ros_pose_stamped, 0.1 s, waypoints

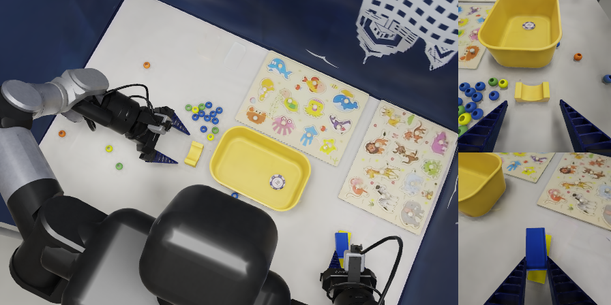R 228 -280 61, 68 30 -67, 40 -92 0, 30. L 314 190 49, 3 -82 -57, -100 -4 0, 79. Camera 36 -67 1397, 23 10 -97, 40 -92 0
right_pose: {position: {x: 0.2276, y: -0.2799, z: 0.0605}, orientation: {x: -0.895, y: -0.186, z: -0.397, w: 0.083}}
right_gripper: {position: 0.0296}
left_pose: {position: {x: 0.3145, y: 0.1895, z: 0.0488}, orientation: {x: 0.641, y: -0.613, z: 0.333, w: 0.321}}
left_gripper: {position: 0.0792}

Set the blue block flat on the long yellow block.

right_pose: {position: {x: 0.2271, y: -0.2867, z: 0.0548}, orientation: {x: -0.894, y: -0.188, z: -0.398, w: 0.084}}
right_gripper: {position: 0.0196}
left_pose: {position: {x: 0.3176, y: 0.1937, z: 0.0460}, orientation: {x: 0.645, y: -0.609, z: 0.337, w: 0.316}}
left_gripper: {position: 0.0796}
